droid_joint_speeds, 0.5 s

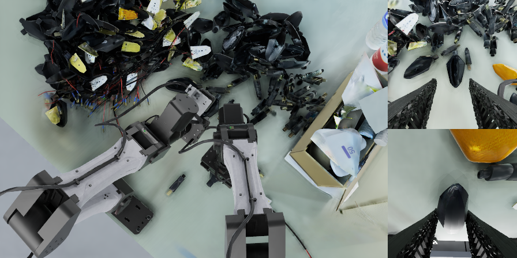R joints 43 116 79 -62 -9 41, 219 45 19, -22 0 -98, 2 -100 0, 49. L joints -5 64 26 -11 -4 -4, 295 185 68, 66 0 -75, 0 -100 0, 60. Camera 77 6 1052, 18 15 -97, 65 -76 0

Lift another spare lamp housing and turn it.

[0.00, 0.00, 0.00, -0.01, 0.00, 0.00, 0.34, -0.05, 0.23, -0.10, 0.30, -0.02, -0.06, 0.37]
